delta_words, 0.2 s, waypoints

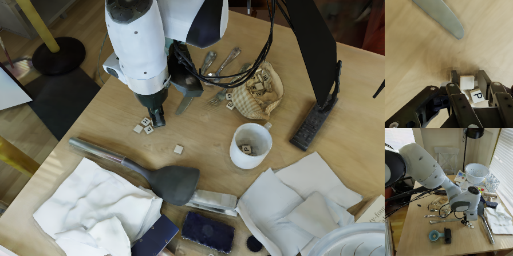R -91 581 337, 0 100 1, 28 1 -96, 32. Camera 596, 0 88 47, 100 0 0

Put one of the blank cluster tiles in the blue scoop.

R right 0 tipaway 0 close 32
